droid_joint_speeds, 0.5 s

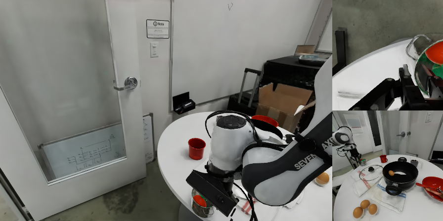R joints 42 62 -5 -94 8 154 116, 505 367 65, -1 -3 -100, 100 9 -2, 17. Camera 329 717 612, 72 -52 -46, -58 -81 1

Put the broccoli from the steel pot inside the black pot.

[0.01, 0.00, -0.01, -0.01, 0.00, 0.01, 0.02, 1.00]
